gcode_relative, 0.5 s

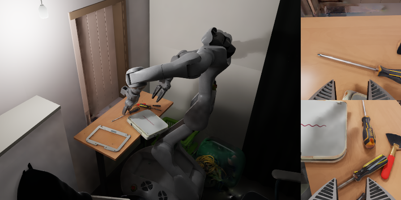R 399 -217 93, 35 40 -84, 84 -53 9, 45. L 538 9 88, 39 -16 -91, -26 -96 6, 51. Camera -235 1462 1308, 31 -77 -56, -93 -37 0

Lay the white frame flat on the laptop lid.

T1 G91 G1 X0.0 Y0.0 Z0.0 A0.0 B0.0 C0.0 S46.0
T2 G91 G1 X24.2 Y123.8 Z-17.7 A3.4 B4.9 C9.6 S51.8
